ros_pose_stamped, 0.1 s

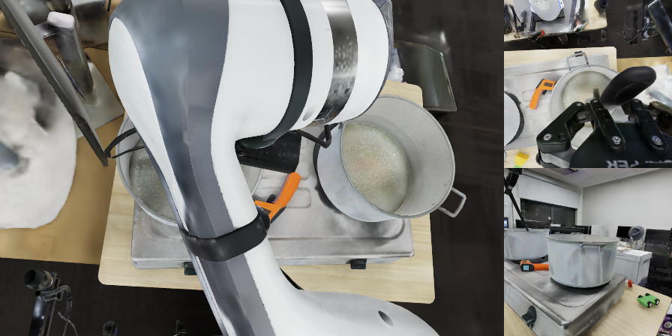R 449 154 485, -28 10 -95, 16 98 5, 34. Camera 306 200 983, 24 -24 -94, -5 -97 23
pose: {position: {x: 0.4488, y: 0.1542, z: 0.4846}, orientation: {x: -0.077, y: -0.985, z: -0.039, w: 0.146}}
gripper: {position: 0.0336}

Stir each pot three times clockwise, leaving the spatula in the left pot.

pose: {position: {x: 0.4686, y: 0.1559, z: 0.4554}, orientation: {x: -0.095, y: -0.981, z: -0.039, w: 0.165}}
gripper: {position: 0.0000}
